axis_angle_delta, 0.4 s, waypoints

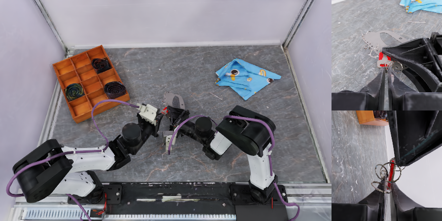R 313 26 102, 54 84 -4, 26 -12 96, 8. L 270 57 138, 85 -52 -12, -52 -85 0, 3. Camera -164 2 955, 49 4 -87, 1 -100 -4

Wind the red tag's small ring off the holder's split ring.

right position: 0.0 0.0 0.0; gripper: 0.0
left position: 0.0 0.0 0.0; gripper: 0.0
